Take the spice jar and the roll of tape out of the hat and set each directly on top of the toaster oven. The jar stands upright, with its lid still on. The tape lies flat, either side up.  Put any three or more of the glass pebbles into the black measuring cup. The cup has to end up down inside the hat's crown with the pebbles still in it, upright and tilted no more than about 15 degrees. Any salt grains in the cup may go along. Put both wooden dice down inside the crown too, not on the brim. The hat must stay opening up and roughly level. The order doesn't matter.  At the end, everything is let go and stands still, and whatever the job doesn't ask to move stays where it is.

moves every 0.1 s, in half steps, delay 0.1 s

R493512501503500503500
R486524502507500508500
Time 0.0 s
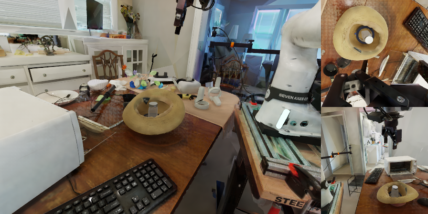C524 R515499432481594472485470406088e629408392

R484536500508500509500
R486542493509498508500
R488560489511498509500
R487576485514498509500
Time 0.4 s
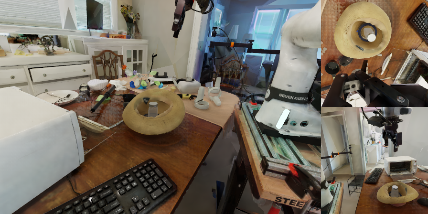C524 R513504432478595476485473405088e629407392

R487590485515496511500
R487598482516496512500
R487600482516496512500
R488598484516498512500
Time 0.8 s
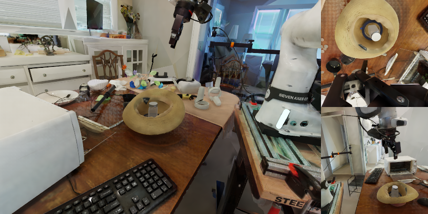C524 R511517430474595484486479403088e626407392

R488596484516498512480
R487596485516498512480
R487596485516496512482
R485598486518496511491
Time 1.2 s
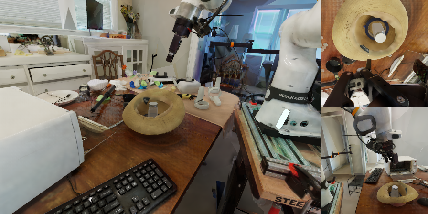C524 R509531428468594491487487402073e619407393

R485598489516496510500
R485598495518498508500
R483600502517498507500
R481592509517498504500
